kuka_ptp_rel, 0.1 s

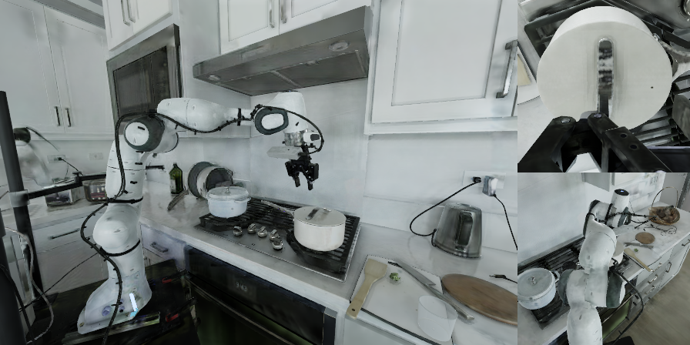R joints -10 11 -22 -84 14 107 -40, 602 -308 285, 25 2 -97, -7 100 0, 56. Camera 61 -819 459, 54 83 -16, 84 -55 -1

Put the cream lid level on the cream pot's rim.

GRIP(57.0)
